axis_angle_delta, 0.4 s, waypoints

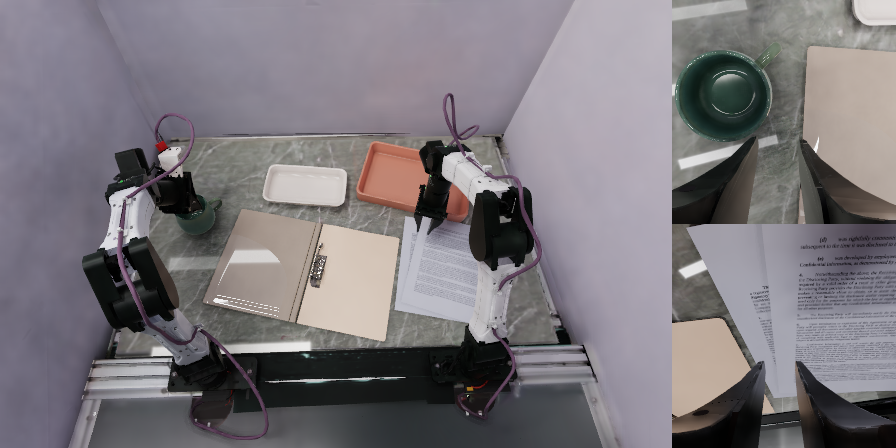R 360 -238 71, -2 0 -100, -34 -94 0, 26. L 397 380 154, 62 -28 -74, -20 -96 20, 34. Camera -180 31 957, 53 -2 -85, -3 -100 1

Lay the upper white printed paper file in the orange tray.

right position: 0.7 0.1 -4.9; rotation: 0.13 0.10 -0.99 0.5; gripper: 2.6
left position: 3.6 -0.8 -2.7; rotation: -0.23 0.87 0.43 0.3; gripper: 3.4
